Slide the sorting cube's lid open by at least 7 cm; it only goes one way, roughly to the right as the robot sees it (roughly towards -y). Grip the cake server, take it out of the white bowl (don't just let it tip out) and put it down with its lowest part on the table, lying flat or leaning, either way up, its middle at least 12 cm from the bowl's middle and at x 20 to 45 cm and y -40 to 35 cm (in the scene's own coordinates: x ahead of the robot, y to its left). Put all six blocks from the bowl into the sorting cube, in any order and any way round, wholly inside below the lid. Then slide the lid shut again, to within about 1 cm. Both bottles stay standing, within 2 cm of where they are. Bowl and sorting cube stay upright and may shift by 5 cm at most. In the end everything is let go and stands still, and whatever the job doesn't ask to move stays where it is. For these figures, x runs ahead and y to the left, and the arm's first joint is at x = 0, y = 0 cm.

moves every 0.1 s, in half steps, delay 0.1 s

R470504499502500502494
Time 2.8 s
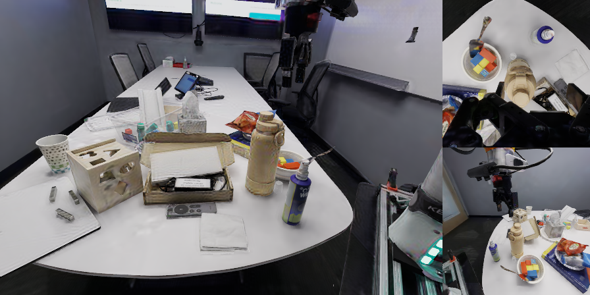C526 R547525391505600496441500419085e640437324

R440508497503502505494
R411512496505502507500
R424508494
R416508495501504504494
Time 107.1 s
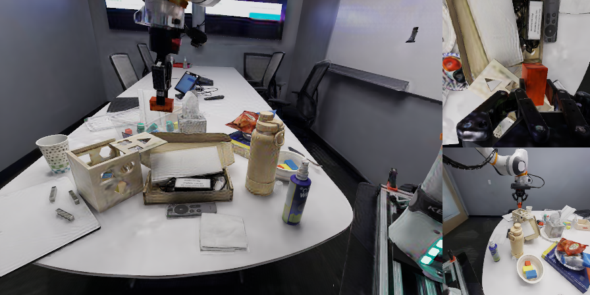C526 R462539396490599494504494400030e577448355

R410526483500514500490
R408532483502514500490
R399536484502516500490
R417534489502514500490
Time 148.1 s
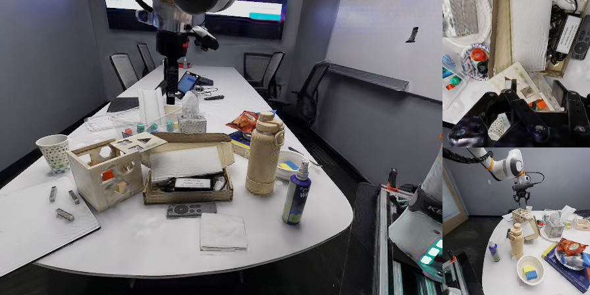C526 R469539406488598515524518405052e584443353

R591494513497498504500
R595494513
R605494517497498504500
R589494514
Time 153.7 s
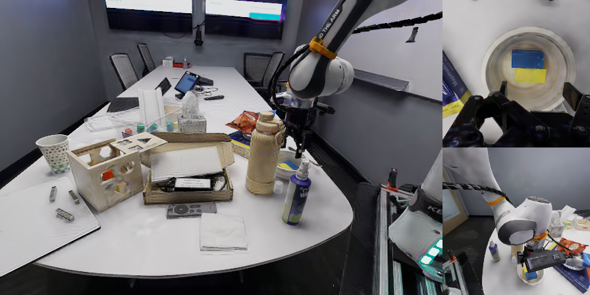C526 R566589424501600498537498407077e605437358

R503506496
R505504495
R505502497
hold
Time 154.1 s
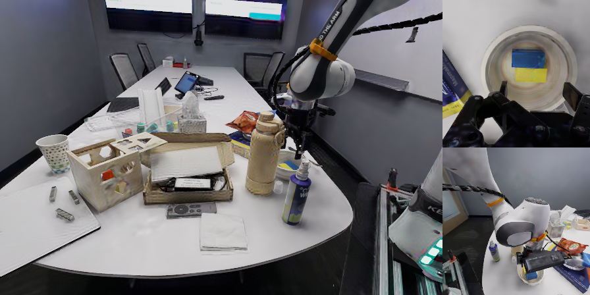C526 R566590424500600499536499407077e604437359

hold
hold
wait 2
R491520504
R484542509
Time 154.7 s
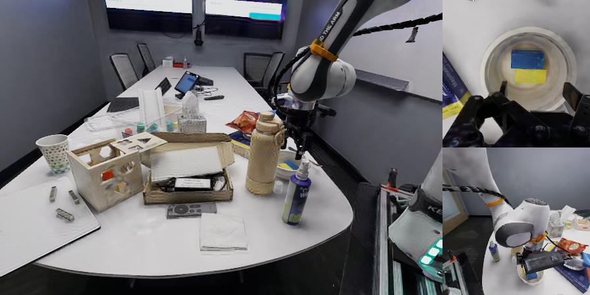C526 R566590424500600499536499407077e604438359

R486542508
R489554506
R490556508
R488548508
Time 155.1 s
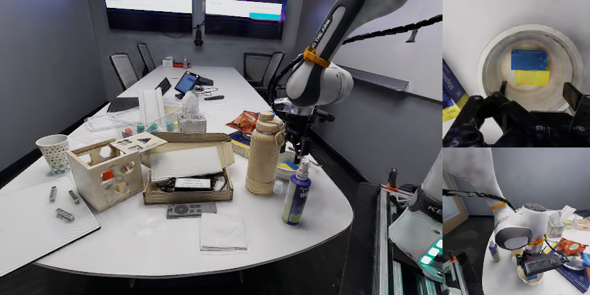C526 R566595423499600500536500407077e600439361

R490546510
R492542511
R494534513
R496530511
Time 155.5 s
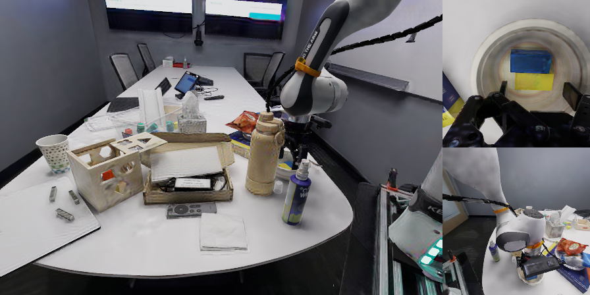C526 R565600423500600500536500407077e594442364

R494528511
R492528511
R492522509
R495518503
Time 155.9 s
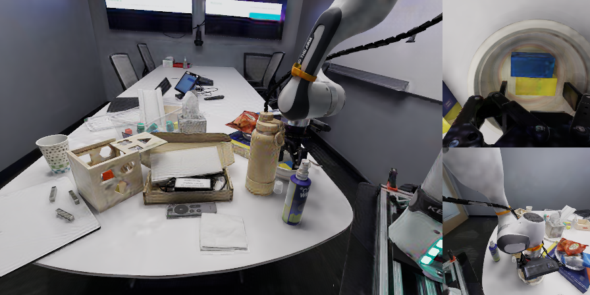C526 R566603424500600500536500407077e592444367

R498512498
R498510498
R498508498
R498506500
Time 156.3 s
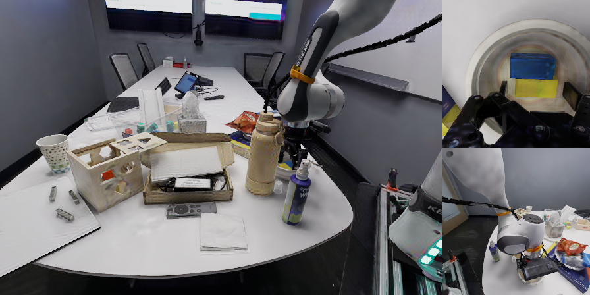C526 R566604423501600500536500407077e591444367

R498506500
R498506500
R498506500
R498506500
R498506500
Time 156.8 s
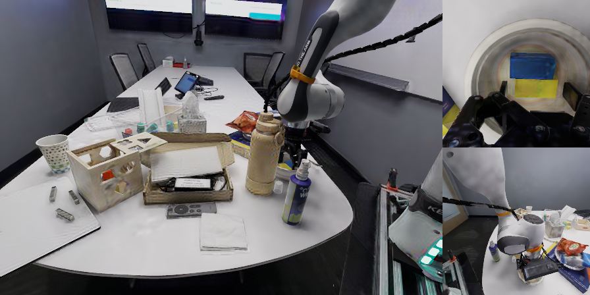C526 R566605423500600500536500407077e591444368

R498504500
hold
hold
hold
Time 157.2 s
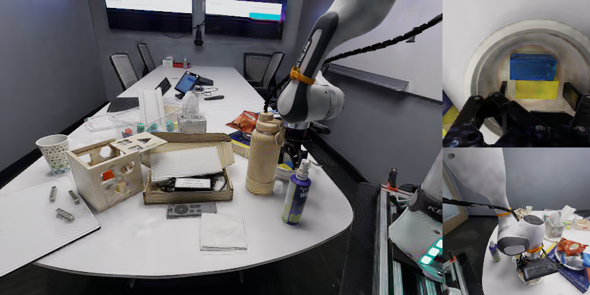C526 R566605423500600499536499407077e591445369

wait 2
R498500502500500500460
R500500502500500500460
R500500500500500500460
R500500500500500500460
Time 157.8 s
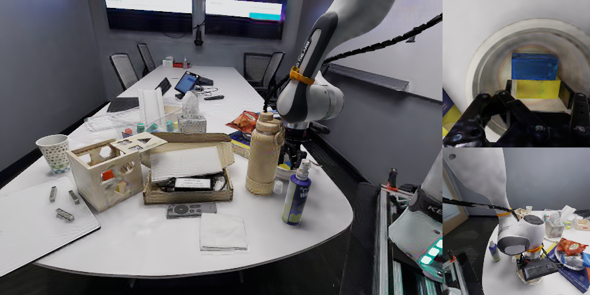C526 R565605423500600499536499407062e591445369

R500500500500500500460
R500500500500500500460
R500500500500500500460
hold
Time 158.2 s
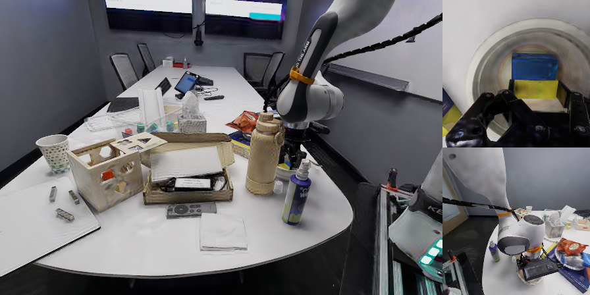C526 R565605423500600499536499407058e591445368

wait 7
R503472494
R506444489
R506414491
R502392488500500500490
R499364486500496502490
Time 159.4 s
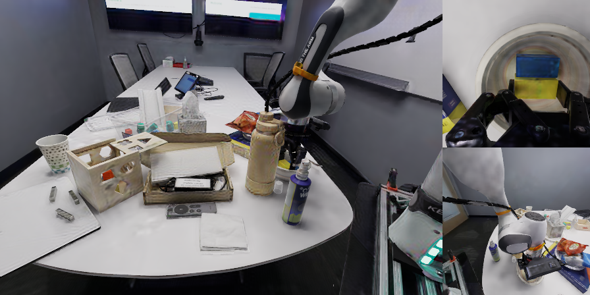C526 R566601425501600501538500407058e595443366

R497346485500494502490
R497330485500492502490
R496322487500492502490
R496320491500492502490
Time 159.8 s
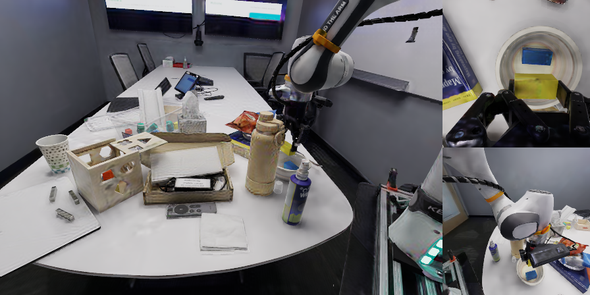C526 R564581427501600501543501410058e609436355

R496322497500492502490
R486328497502490500490
R474336497502488498490
R445354488502484498490
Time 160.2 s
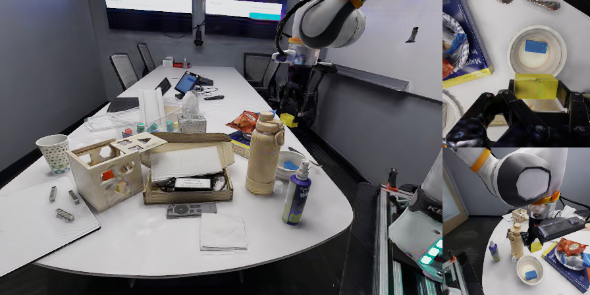C526 R561555429498600502548502412058e625433344

R422372480503482496490
R411410476503474496490
R410442471503468496490
R418466473503468496490
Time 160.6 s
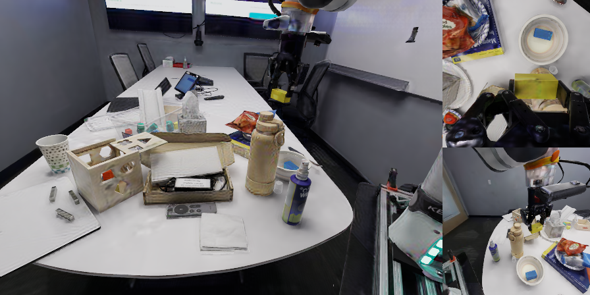C526 R549536427497600505557506418058e628434340

R419486475501470496490
R417498475501472496490
R411502476501472496490
R428504481501480496490
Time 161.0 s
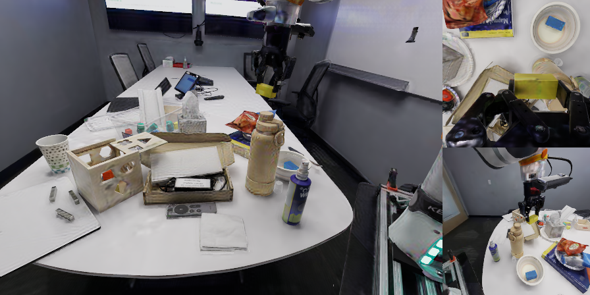C526 R536533423496600507569508428058e625433341

R424504482500480498490
R420506483502480498490
R408506481502478500490
R424506484502482500490
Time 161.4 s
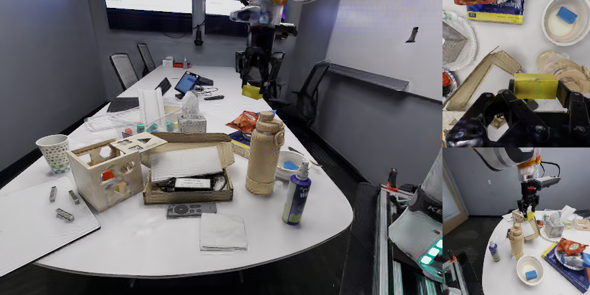C526 R525534419496600507577507437058e618433344

R420508483502482500490
R415508485502482500490
R408506481504480501490
R421504486502482500490
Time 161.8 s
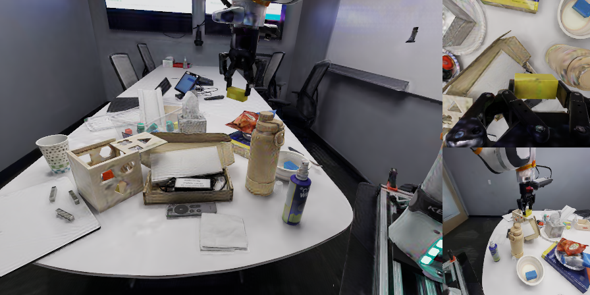C526 R513535416495600508583508445058e612434346

R419506485502482500490
R415506485504480501490
R406506483504478501490
R420504483504484501490
